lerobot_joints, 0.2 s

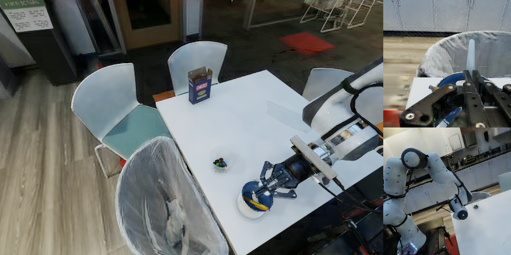R joints 3 34 5 -137 94 114 7, 395 282 115, 0 94 -34, 100 0 1, 8. Camera 294 569 662, 58 -30 -76, -44 -90 2
{"j1.pos": 3.5, "j2.pos": 34.2, "j3.pos": 5.2, "j4.pos": -137.4, "j5.pos": 94.3, "j6.pos": 114.0, "j7.pos": 7.2, "grip.pos": 9}

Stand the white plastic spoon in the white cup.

{"j1.pos": 4.0, "j2.pos": 34.0, "j3.pos": 5.0, "j4.pos": -137.2, "j5.pos": 93.3, "j6.pos": 114.2, "j7.pos": 8.6, "grip.pos": 0}
